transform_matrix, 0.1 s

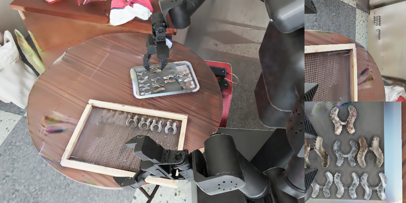R 404 -306 34, 1 -4 -100, 97 24 0, 54. L 480 222 133, 80 -14 -59, -17 -99 2, 108. Camera 347 520 846, 5 -61 -79, -100 -8 0
right matrix: -0.243 0.970 0.015 0.404 0.969 0.243 -0.043 -0.306 -0.045 0.004 -0.999 0.034; gripper: 0.054
left matrix: 0.579 -0.166 0.798 0.480 -0.084 -0.986 -0.144 0.222 0.811 0.016 -0.585 0.133; gripper: 0.108

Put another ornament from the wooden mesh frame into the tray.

right matrix: -0.251 0.968 0.015 0.405 0.967 0.251 -0.042 -0.306 -0.045 0.004 -0.999 0.032; gripper: 0.043
